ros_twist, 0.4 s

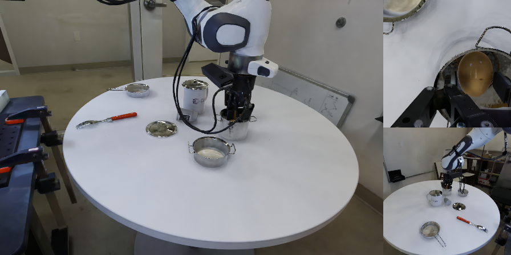R 718 -96 41, 0 0 -100, 11 99 0, 50. Camera 311 -599 393, 39 76 -52, 90 -43 6

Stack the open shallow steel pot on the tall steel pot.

twist: {linear: {x: -0.022, y: 0.002, z: 0.125}, angular: {x: 0.00, y: 0.00, z: 0.00}}
gripper: {position: 0.048}
